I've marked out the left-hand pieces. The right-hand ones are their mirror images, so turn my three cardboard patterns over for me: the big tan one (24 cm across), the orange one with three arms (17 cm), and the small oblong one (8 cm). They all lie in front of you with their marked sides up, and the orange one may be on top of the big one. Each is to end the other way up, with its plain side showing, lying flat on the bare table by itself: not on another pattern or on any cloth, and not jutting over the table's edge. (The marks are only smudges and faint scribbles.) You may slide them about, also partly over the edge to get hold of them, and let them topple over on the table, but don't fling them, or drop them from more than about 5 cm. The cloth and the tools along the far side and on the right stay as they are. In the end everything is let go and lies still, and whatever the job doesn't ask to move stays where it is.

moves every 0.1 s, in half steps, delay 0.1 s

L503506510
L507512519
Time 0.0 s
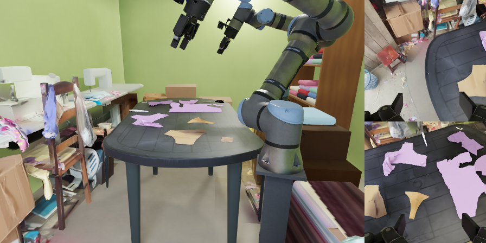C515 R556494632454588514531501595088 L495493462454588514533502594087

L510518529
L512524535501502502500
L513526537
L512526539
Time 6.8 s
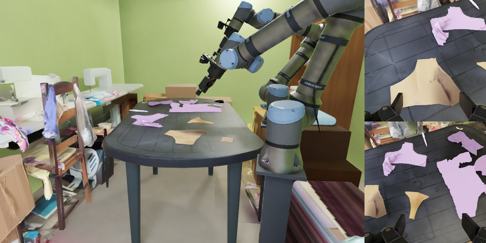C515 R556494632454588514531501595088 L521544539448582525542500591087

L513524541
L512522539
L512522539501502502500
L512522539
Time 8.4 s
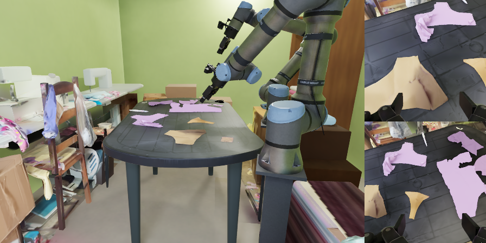C515 R556494632454588514531501595088 L527556558446580527545500589087

L512524542
L512522539
L512522539503502501500
L512522539
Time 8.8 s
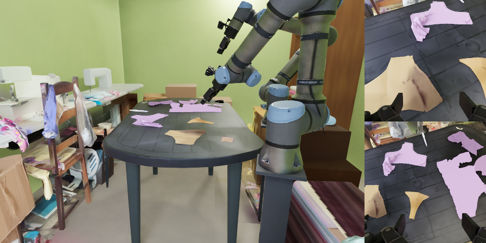C515 R556494632454588514531501595088 L529559562446579527545500589087

L512522539
L513524541501502502500
L513524541
L512524542502502503500
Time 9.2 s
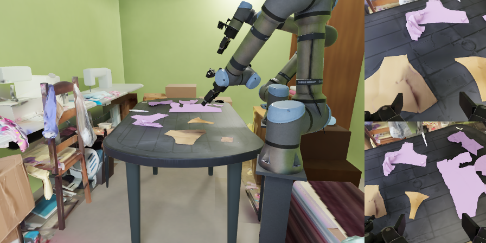C515 R556494632454588514531501595088 L530562566446579528546499589087

L512524542
L512522539
L512522539
L512522539
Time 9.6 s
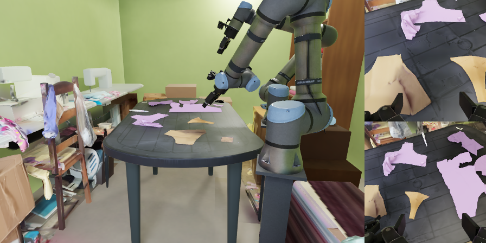C515 R556494632454588514531501595088 L532565572445578529546499589087

L512524539501502502500
L513524541
L513524541
L513526541
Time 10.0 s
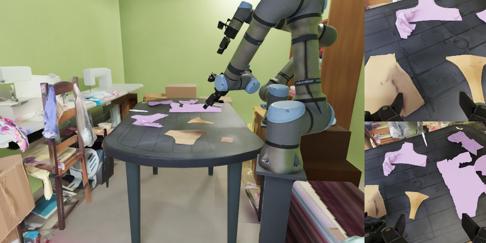C515 R556494632454588514531501595088 L534568576445578530547499588087

L513526541502502503500
L512524539
L512522539
L512522539
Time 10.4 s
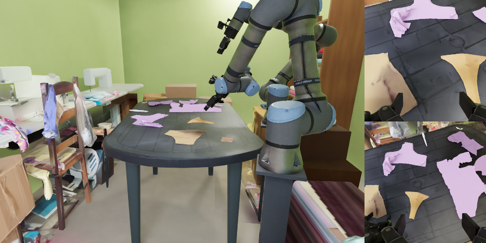C515 R556494632454588514531501595088 L535571580445578531547499588087

L513524541
L513524541
L512524542501502502500
L512524542
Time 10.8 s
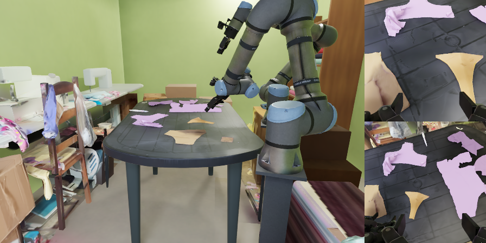C515 R556494632454588514531501595088 L537574585445577531548499588087

L512524542
L512524539
L512524539501502502500
L512524539
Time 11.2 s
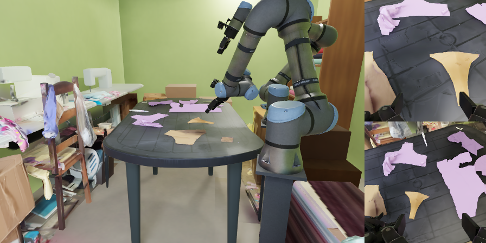C515 R556494632454588514531501595088 L538577590444577531548499588087

L513524541502502503500
L513524541
L513524541
L513526541
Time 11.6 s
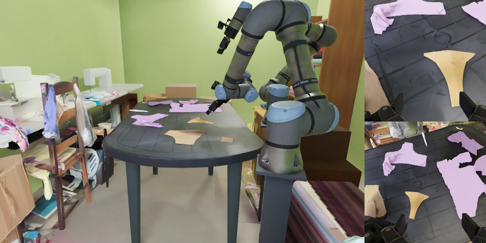C515 R556494632454588514531501595088 L540581595444576532549499587087

L513526541501502502500
L512524539
L513522537
L512520535
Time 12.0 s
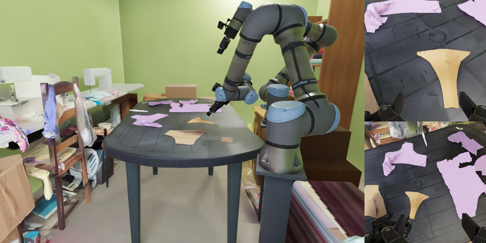C515 R556494632454588514531501595088 L541584599444576533550499587087

L510518532501502502500
L510516529
L508516525
L507514524
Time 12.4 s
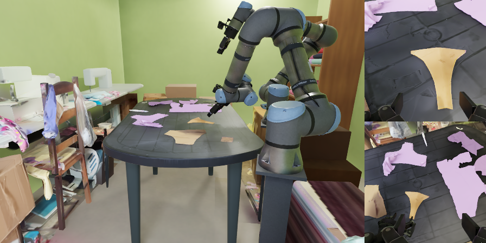C515 R556494632454588514531501595088 L542586602444576533550499587087

L506512522
L505512520
L504510519
L506510517501500502500
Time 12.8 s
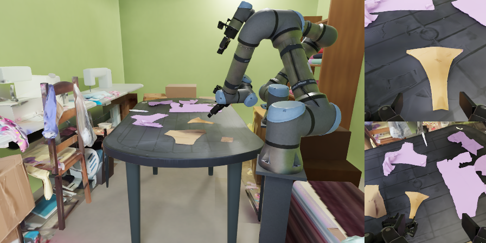C515 R556494632454588514531501595088 L543587605444575534550499586087

L505508516
L506508513
L504506514
L505506511
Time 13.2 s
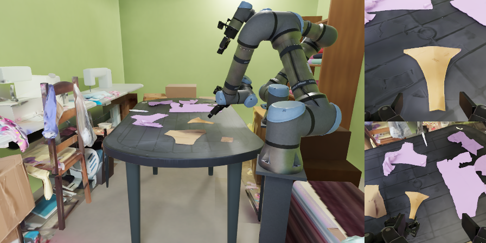C515 R556494632454588514531501595088 L544588606443575534550499586087

L502506511
L503504510
L503504510
L503504510
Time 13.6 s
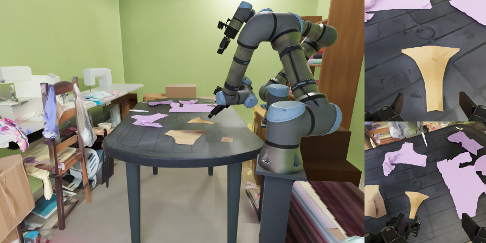C515 R556494632454588514531501595088 L544589607443575534550499586087

L502504508
L502504508
L502504508501502502500
L502504508
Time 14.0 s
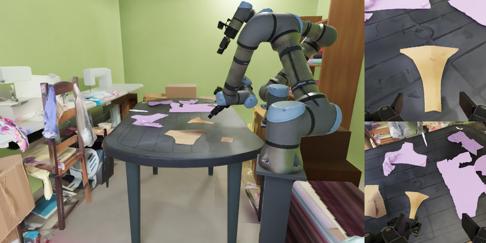C515 R556494632454588514531501595088 L544589608443575534550499586087

L502504508
L501504509
L502504508
L501504506
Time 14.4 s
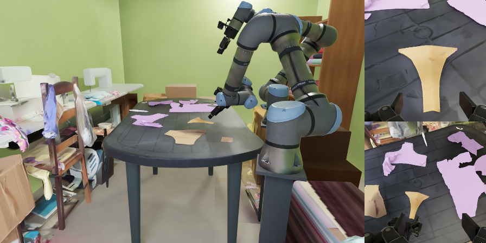C515 R556494632454588514531501595088 L545590609443575534551499586087

L500502504
hold
hold
hold
L499506503500500500460
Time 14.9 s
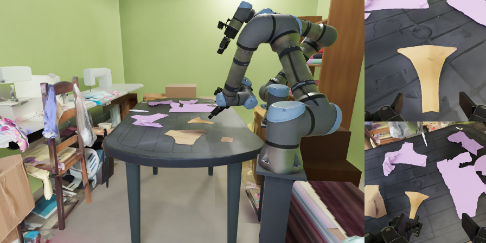C515 R556494632454588514531501595088 L545590609443574535551499586087

L499512503500500500460
L499518503500500500460
L499518503
L499518503500502500461
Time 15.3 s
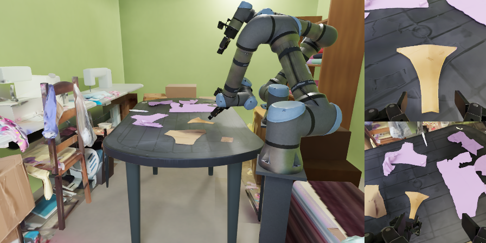C515 R556494632454588514531501595088 L545592610443574535551499586063

L499518503500502500475
L499518503500502500488
L498518501500500500490
L498516501
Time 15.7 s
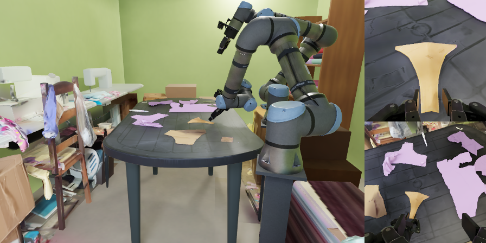C515 R556494632454588514531501595088 L545594610443574535552499586037

L498514501
L498512501
L500510500
L499510498
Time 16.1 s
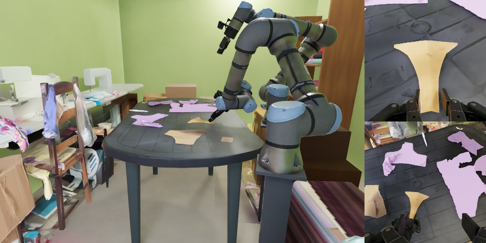C515 R556494632454588514531501595088 L545595610443574535551499586037

L499510498
L500510500
L500510500
L500510500
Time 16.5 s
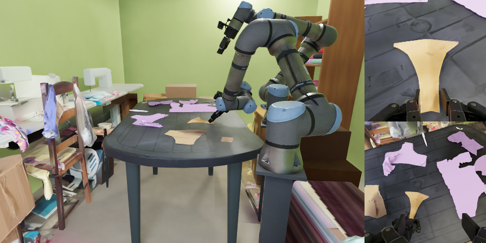C515 R556494632454588514531501595088 L545597610443574535551499586037

L500508500
L500508500
L500506500
L500506500
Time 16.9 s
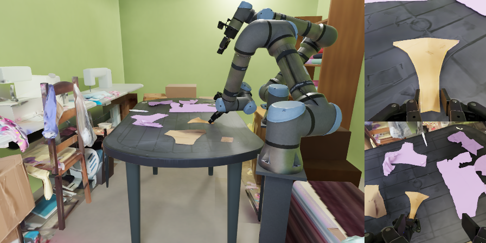C515 R556494632454588514531501595088 L545598610443574535551499586037

L500506500
L501508497
L501510497
L501510497
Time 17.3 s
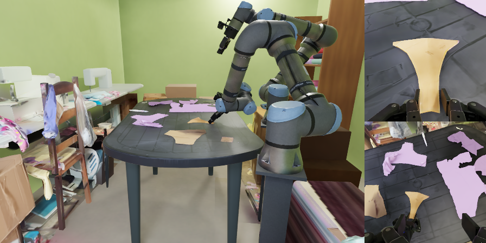C515 R556494632454588514531501595088 L544598610443574535551499586037

L501510497
L502510496
L502510496
L502510496
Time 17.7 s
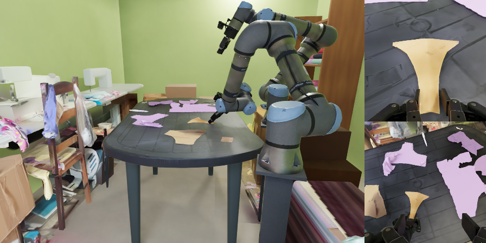C515 R556494632454588514531501595088 L544598611442574536551498586037

L502510496
L502510496
L502510496
L502510496
L501510495
L501510495
L501510495
L501510495
L502506496
L501502495
L501502495
L501502495
L502502496
L502502496
L502502496
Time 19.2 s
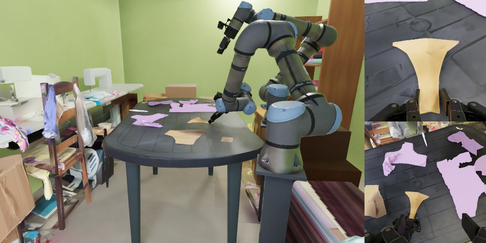C515 R556494632454588514531501595088 L544598611443574535551499586037

L502502496
L502502496
L502502496
L502502496
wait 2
L500502500500502500479
L500502500500502500479
L500502500500502500479
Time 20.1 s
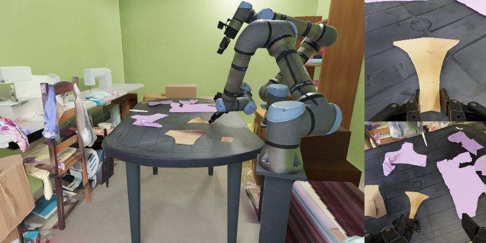C515 R556494632454588514531501595088 L545598610443574535551499586037

hold
L499502498499500498488
L499502498499500498488
L499502498499500498489
hold
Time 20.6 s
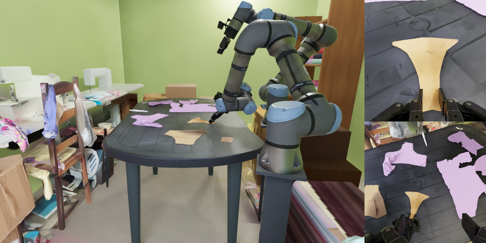C515 R556494632454588514531501595088 L545597610443574535552499585028

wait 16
L497494499
L497486499
L497476499499498498490
L497466499499498494490
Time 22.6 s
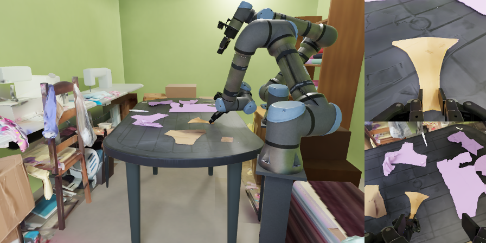C515 R556494632454588514531501595088 L545597610444575535552499585028

L498456501498496489490
L498452501498496485490
L499450503499496482490
L499448503498496478490
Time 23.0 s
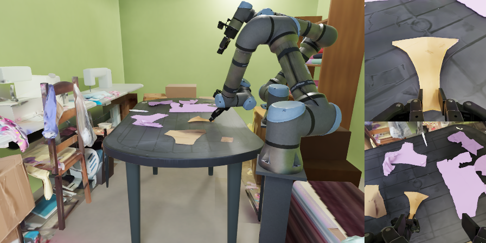C515 R556494632454588514531501595088 L545593609447578533551498586028

L501448502496494474490
L500450500497494472490
L502450499495494468490
L502448499494492464490
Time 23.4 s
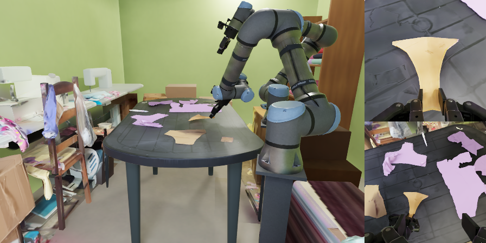C515 R556494632454588514531501595088 L546587609457585530548493587028

L502450499494492464490
L502448499494492459490
L502448499493492458490
L502448499493492458490
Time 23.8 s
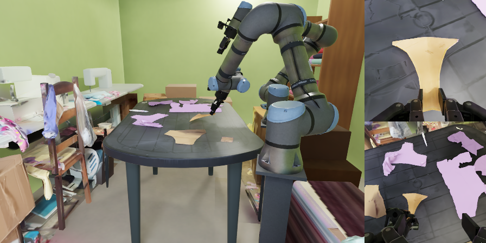C515 R556494632454588514531501595088 L546582609469591526544489589028

L501448497493492458490
L501446497492490456490
L499448498493492458490
L498448497494490455490
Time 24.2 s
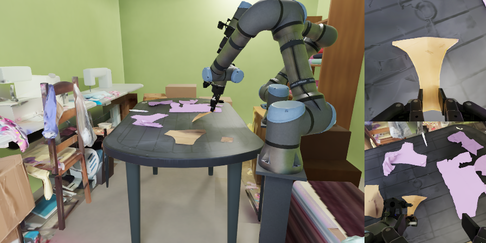C515 R556494632454588514531501595088 L547577608486597522539485591028

L498446497493490453490
L498452497493492458490
L498450497493490453490
L498450497492490449490
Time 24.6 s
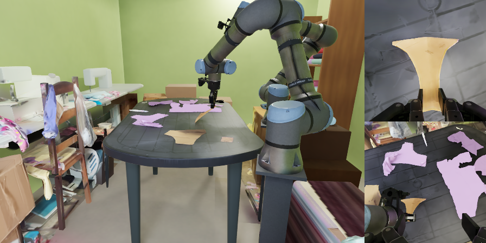C515 R556494632454588514531501595088 L548571607507598518531481593028

L498460497494492459490
L498462497494492455490
L497464495492490451490
L494464494490490445490
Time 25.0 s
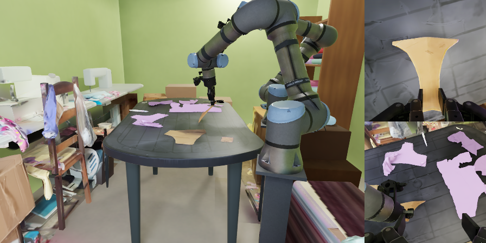C515 R556494632454588514531501595088 L548567606523596515525479595028

L494464494490488441490
L493468492488488437490
L493472492489488436490
L491478494488488435490
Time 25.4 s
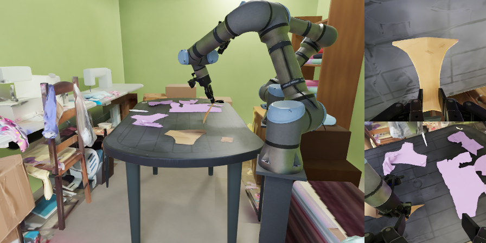C515 R556494632454588514531501595088 L548563605546588512515479597028

L491482494488486435490
L489488493488486435490
L489492493488486435490
L487498494488488435490
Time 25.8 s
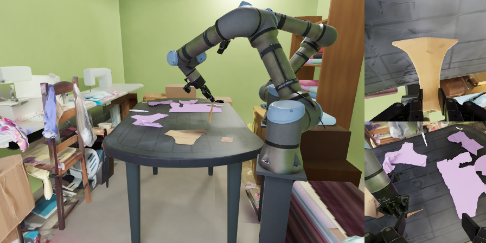C515 R556494632454588514531501595088 L548561604568573511504482598028

L487504494488488435490
L485510495488488437490
L485514495490488441490
L486514497492490451490
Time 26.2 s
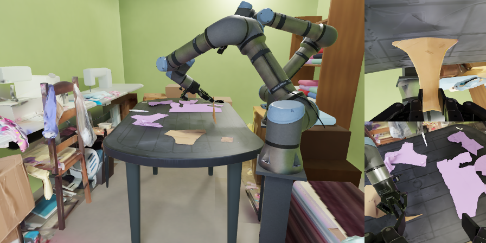C515 R556494632454588514531501595088 L547562602585552511495487599028

L489516497493492458490
L490516499493492465490
L490518499495494468490
L490518499495494473490
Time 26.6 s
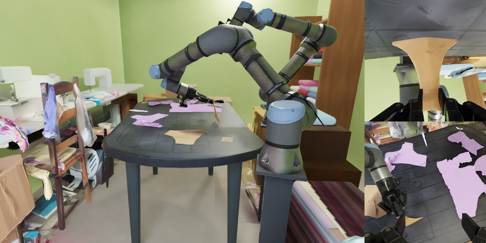C515 R556494632454588514531501595088 L546564602593535513489493599028

L491518501496496479490
L493516500497496483490
L493514500497498488490
L494514501499498491490
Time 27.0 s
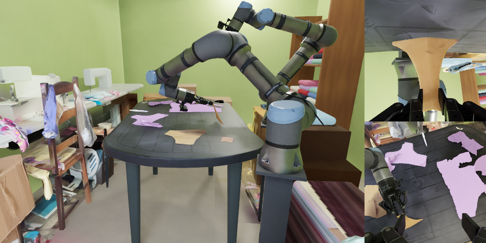C515 R556494632454588514531501595088 L546565602595528514487495599028

L496512500500498493490
L496512500500498493490
L496510500
L496510500
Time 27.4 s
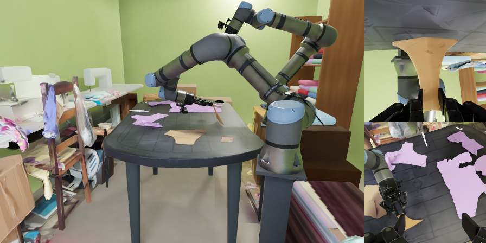C515 R556494632454588514531501595088 L545567602596525514486496599028

L494510501
L494510501501500497490
L494510501
L494510501500500496490
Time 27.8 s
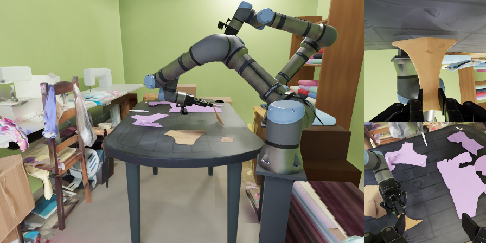C515 R556494632454588514531501595088 L545568602596524514486496599028

L496510500
L496510500
L496510500500498496490
L496510500
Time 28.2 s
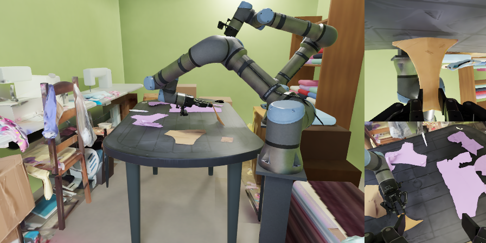C515 R556494632454588514531501595088 L545569602597522514486497599028

L496508500
L496506500
L496504500
L496504500
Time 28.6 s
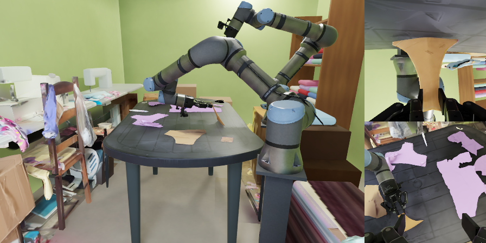C515 R556494632454588514531501595088 L545569601597521515485497599028

L496502500
hold
hold
L498500501500500500537
L500500500500500500537
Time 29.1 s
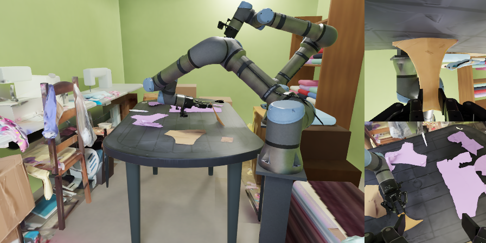C515 R556494632454588514531501595088 L545570602597521515485497599028

L497494499500500500537
L495486499500500500537
L492474498500500500529
L489464497500500500514
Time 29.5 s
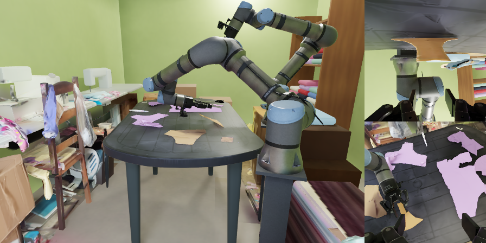C515 R556494632454588514531501595088 L544569602597521515485497599063

L489456497
L492456498
L495454499496498505500
L496452498490496511500
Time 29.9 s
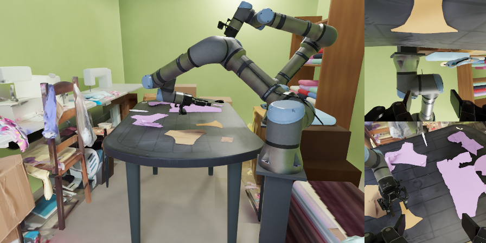C515 R556494632454588514531501595088 L543565601597521515485497599064

L497450499486494516500
L499450498483494518500
L501454497483494518500
L502454499483494518500
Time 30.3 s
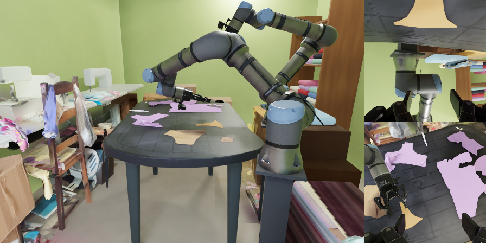C515 R556494632454588514531501595088 L542559601595528516483502598064

L503454498481492519500
L504452500482492520500
L503452498480492521500
L503454498482492520500
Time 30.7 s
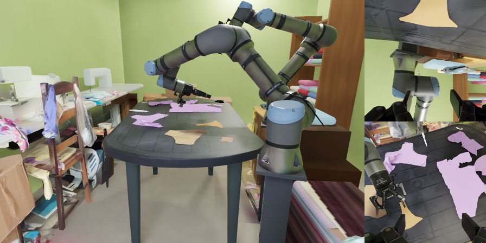C515 R556494632454588514531501595088 L542554601592536517479508597064

L503454498482492520500
L503454498482492520500
L503452498482492520500
L502452499482492520500
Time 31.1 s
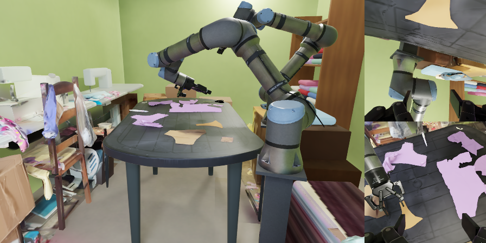C515 R556494632454588514531501595088 L542548601588545517475513596064

L502456499483492518500
L504466500487494513500
L504478500491496508500
L504486500494498506500
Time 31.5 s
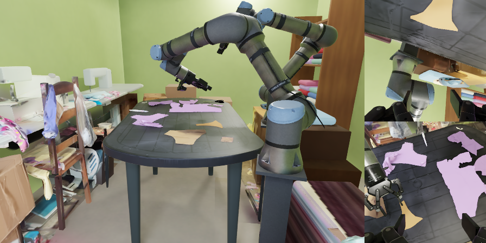C515 R556494632454588514531501595088 L542544601584552516471518594064

L504492500
L503494498
L503496498
L503498498
